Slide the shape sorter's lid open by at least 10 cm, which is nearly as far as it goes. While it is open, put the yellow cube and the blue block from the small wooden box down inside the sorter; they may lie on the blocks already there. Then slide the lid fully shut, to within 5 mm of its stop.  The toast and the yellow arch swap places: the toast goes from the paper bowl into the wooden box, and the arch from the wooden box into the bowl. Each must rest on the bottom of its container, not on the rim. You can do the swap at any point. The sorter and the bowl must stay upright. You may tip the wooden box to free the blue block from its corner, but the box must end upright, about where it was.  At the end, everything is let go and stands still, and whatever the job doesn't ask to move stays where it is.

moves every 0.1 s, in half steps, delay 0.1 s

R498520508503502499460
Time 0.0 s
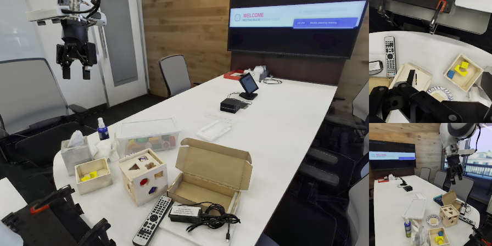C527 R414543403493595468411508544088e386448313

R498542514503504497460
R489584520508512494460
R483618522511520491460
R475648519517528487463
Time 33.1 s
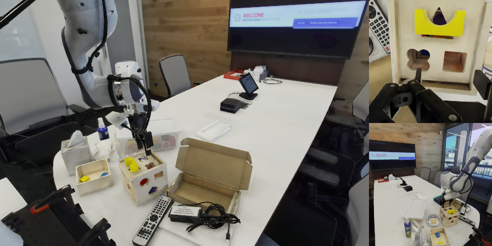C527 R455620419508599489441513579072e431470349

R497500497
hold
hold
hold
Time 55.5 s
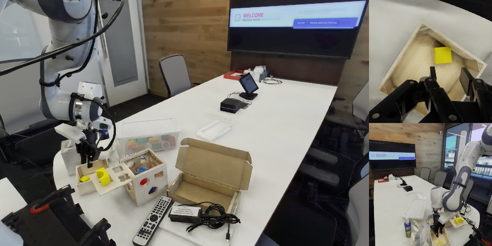C527 R390638423479596483415491553038e427483367

R502502507
R501500509
R502500507
R500500506
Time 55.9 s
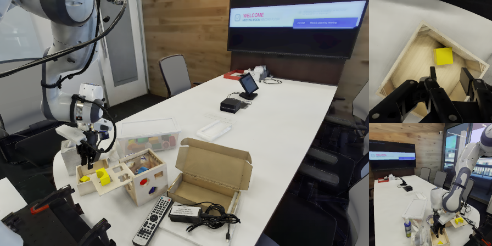C527 R390639423479596483416491553038e427484367

hold
hold
hold
hold
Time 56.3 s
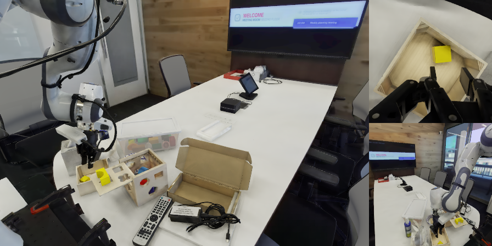C527 R390639424479596483415491552038e427484368

R501500496
R503500497
hold
hold
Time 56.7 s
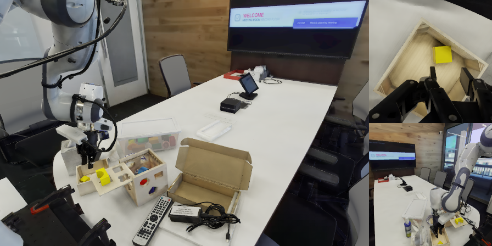C527 R390639423479596482415491551038e427484368

hold
hold
R494518498500500500507
R490538497500498500507
R485562493500498500505
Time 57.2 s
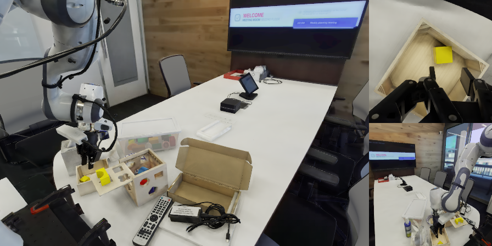C527 R390640423479596482415491551043e427485368

R481578494
R482576498
R483566501506502500500
R487552502506504500500
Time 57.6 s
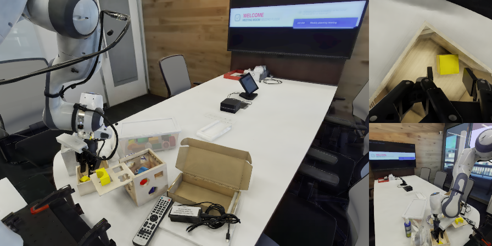C527 R388649420479596479413492549046e427491373

R490540499505506497500
R491524501505506497500
R492514506505506497500
R493506510505506497500
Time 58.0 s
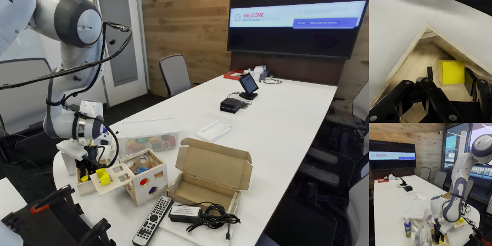C527 R387655419479596479413492549046e426495375

R496502511505506497500
R497502510505506497500
R496502507505506497500
R496502505504506499500
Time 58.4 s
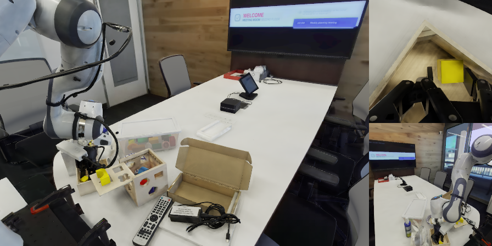C527 R387655420479596480413492549046e426496376

R496502501
hold
R499498496
R499498496
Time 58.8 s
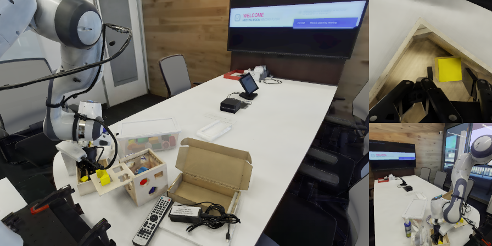C527 R386656420479596482415491551046e426496376

R499496497
R501496498
R501496498
R501496498
R503496499
R503496499
R502496501
R502496501
R502496501
R502496501
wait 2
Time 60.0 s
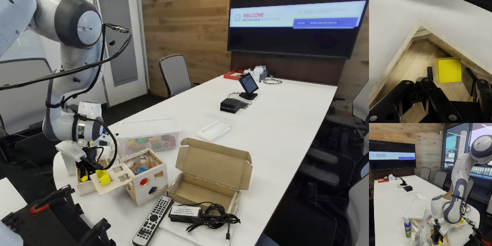C527 R386656420479596482415491551046e426496376

hold
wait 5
R498500499500498500460
R498500499500498500460
R498498499500498500460
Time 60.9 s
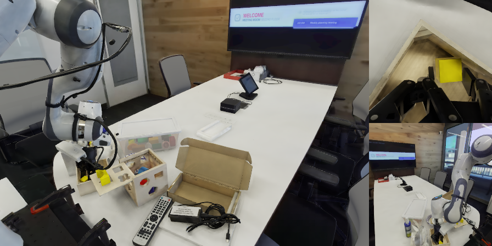C527 R387655420479596482415491551038e426496376

R498498499500498500468
R500498500500500500470
R500498500500500500470
R505486497500500500470
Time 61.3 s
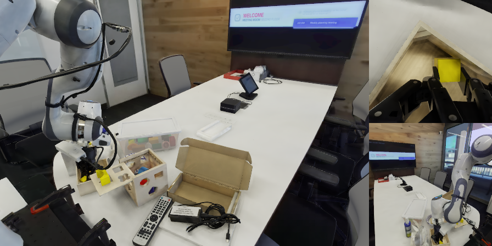C527 R386655420479596482415491551031e426495376

R506474496
R513450498
R520432502
R539398502
R556372501496496499490
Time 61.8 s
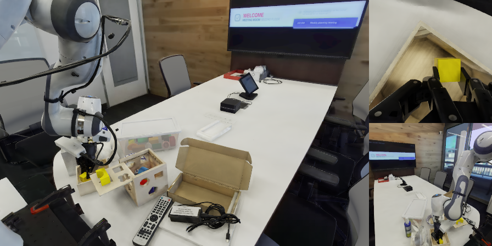C527 R388649421479596484415490551031e427490372

R583358491497478501490
R602354483497460501490
R620368467497440503490
R627386457496428505490
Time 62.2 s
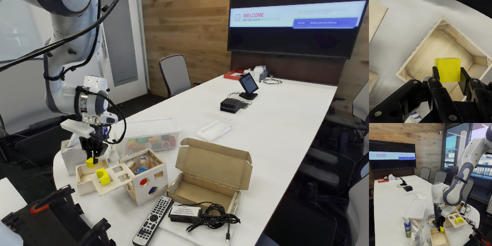C527 R400630422482596481409491540031e430478360

R629406453498420506490
R625420452498418508490e490448432
R632432450499416508490
R637436452499414508490
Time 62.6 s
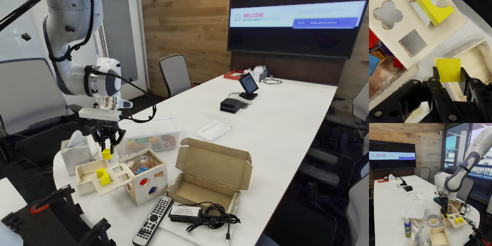C527 R421616415490596474401490503031e431469347

R637460454500424506490
R631482458501436504490
R610526470501456504490
R593562479501472504490
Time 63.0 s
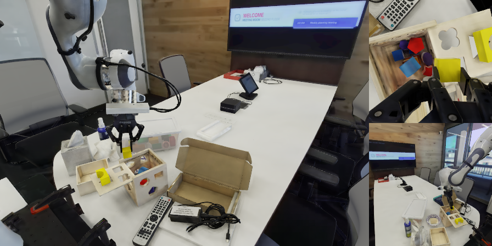C527 R443610407498596471406489467031e432466340

R564596496501484504490
R544622512504492508490
R521624526504496508490
R509616532504498508490e553584557
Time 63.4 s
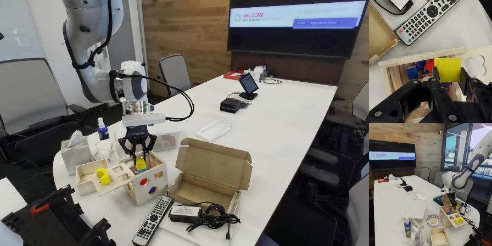C527 R454620401502595470410488459031e438470340

R500596532504500506490e538570552
R501592523
R501584511
R501566509
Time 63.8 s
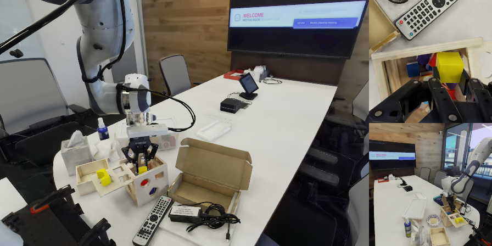C527 R454630402500595470411486457030e443477345

R502544513
R505528518
R506520521
R506518521
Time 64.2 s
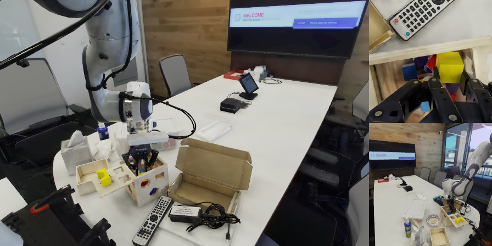C527 R453635401498595470411485457030e445481346

R506518521
R506518521
R502516520
R500512515
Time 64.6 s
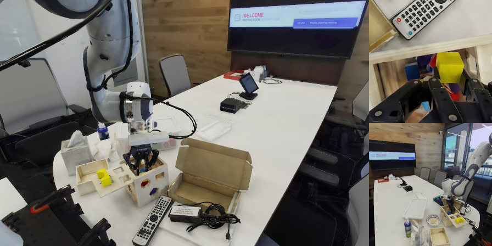C527 R454636402499596471410486458030e445481347

R499508508
R501504503
hold
hold
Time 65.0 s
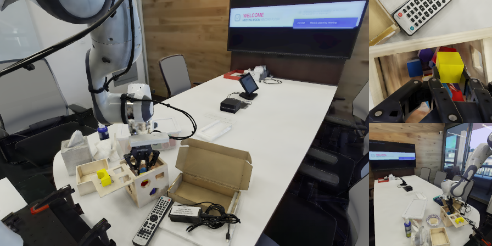C527 R454638404499596471410487458030e446483348

hold
R499496497
R499496497
R499496497
R499496497
R499496497
R499496497
R499496497
R499496497
R499496497
R499496497
R499496497
R499496497
R499496497500500500514
R498498499500500500509
R498498499500500500509
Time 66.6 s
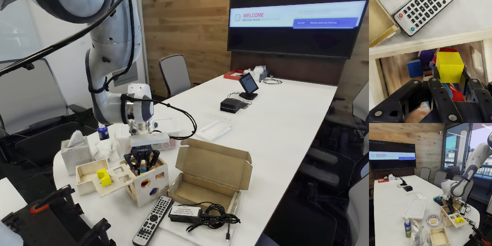C527 R454637404499596471410487458033e446483348

hold
R497486495
R494472492
R492442491500504500500
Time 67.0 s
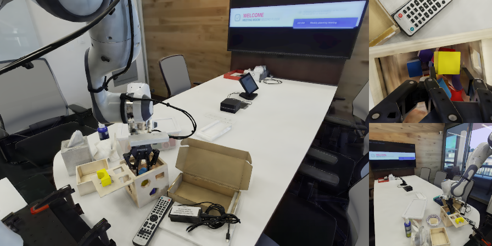C527 R453637404499596472410487458038e445482348

R490416491498508499500
R474388483498524499500
R459370472496536499500
R431376459497550497500
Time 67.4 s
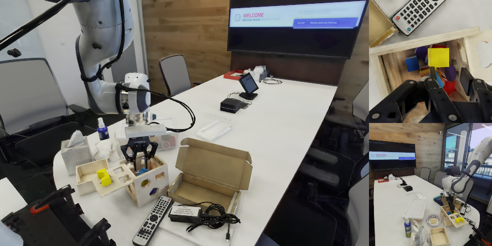C527 R451626404497597474408488464038e441475343

R410388448497562495500
R388420437496572492500
R376444435499578491500
R372464435501580490500
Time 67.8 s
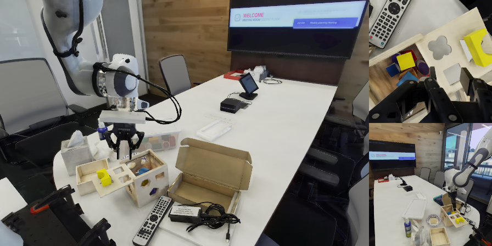C527 R438612399490596475401488494038e428462336

R372474435503582490500
R375490437502580488500
R382504437502576486500
R401532447502564486500
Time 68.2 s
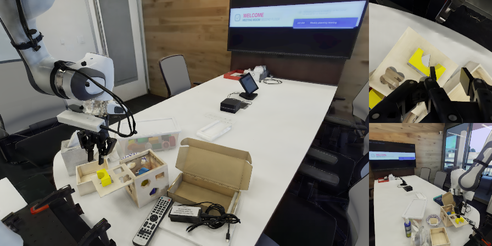C527 R416610390482597481406489534038e412454332

R418556461502556488500
R440582483502540494500
R451602503502526501500
R462606515502516507500
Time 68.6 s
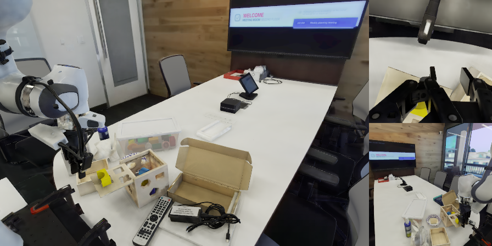C527 R405617382488598487417497556038e408453335

R471606518499512510500
R483586513498508508500
R492568512496504505500
R508546521
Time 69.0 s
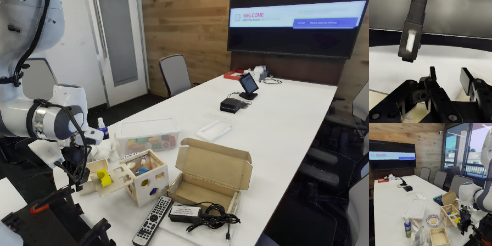C527 R401629381484598489420494560038e419462346

R522530530
R534520538
R540516540
R548514541
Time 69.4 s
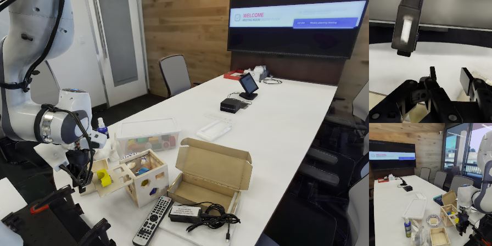C527 R402632384483598489421493561038e421465350

R556514541
R565514546
R569514552495496503500
R572514557495496503500
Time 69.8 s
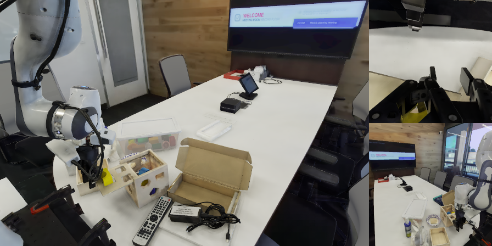C527 R410632389484598490422494562038e424466349

R573514559495496503500
R571514561496496505500
R568514562496496505500
R558514554496498505500e532532517
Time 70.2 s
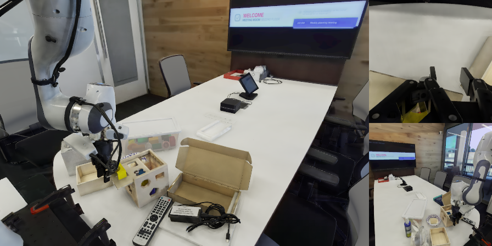C527 R420631396486598490421495561038e428467349

R548514547496498507500
R536514539496498507500
R529514533496496507500
R520514523496496505500
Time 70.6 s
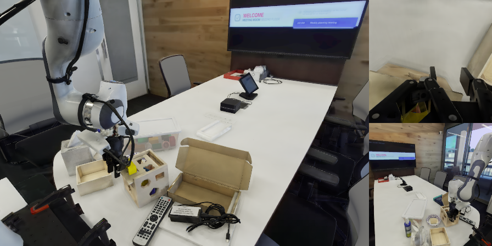C527 R427632402485598490421495562038e430469349

R511514518496498505500
R505512512494498506500
R503512509494498506500
R503512509494498504500
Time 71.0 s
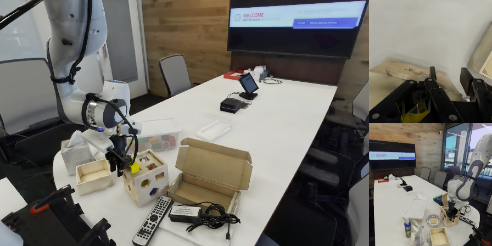C527 R429632403485598490421495561038e431470349

R501512509496498505500
R501510509496498505500
R500508506
R500504506
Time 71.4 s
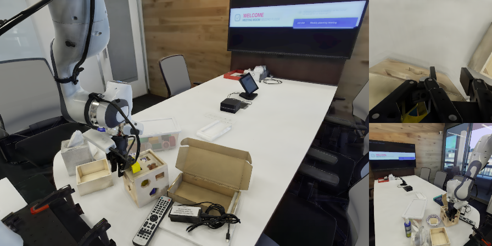C527 R429633404484598488421494561038e432471350

R499502502
hold
hold
hold
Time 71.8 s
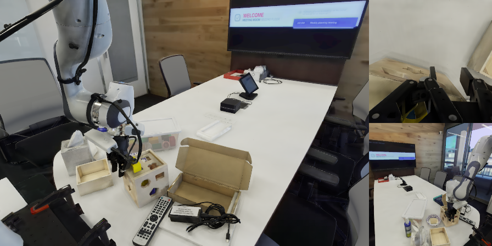C527 R429634404483598487421494561038e433472351

hold
hold
hold
hold
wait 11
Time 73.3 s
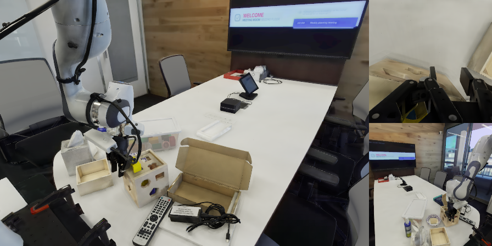C527 R429633404483598487421494561038e433472351

hold
hold
R489484490500500500540
R477466480500500500540
R462438479503504499538
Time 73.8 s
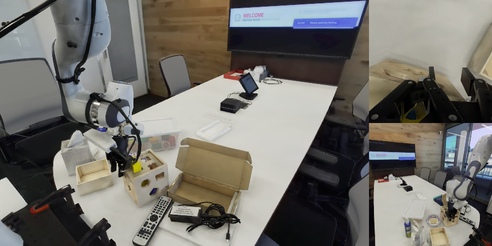C527 R429633403483598487421494561046e432471350

R458414480503506497529
R472410510504510493520
R491418535503514490511
R513442569502522488500
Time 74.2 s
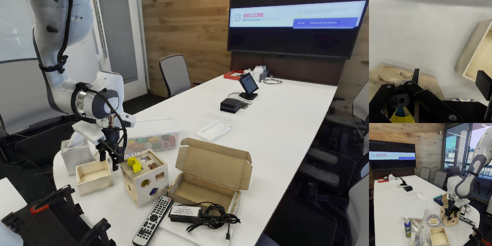C527 R423623404484598490422493563079e425464346

R525466598502532486500
R535490625505538485500
R544508643505542485500
R550534651505542485500
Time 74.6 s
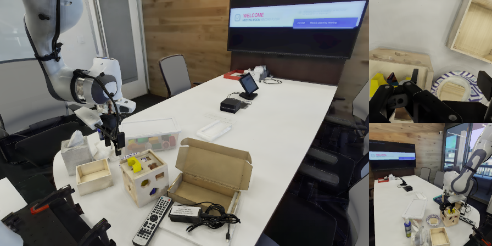C527 R426615417490599496432496573080e420462346

R554556652503540484500
R553592637502534488500
R547620620499528489500
R538646590498518493500
